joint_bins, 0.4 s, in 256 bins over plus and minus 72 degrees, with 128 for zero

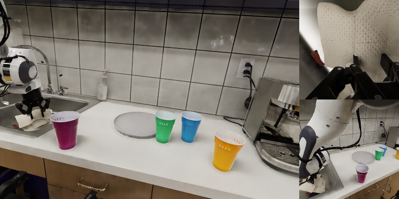R joints 45 49 -9 -100 12 159 147, 564 416 118, 17 10 -98, 86 -50 10, 41. Camera -15 -265 476, 94 16 -29, 20 -98 9

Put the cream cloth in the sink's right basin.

129 128 127 128 130 128 126 13
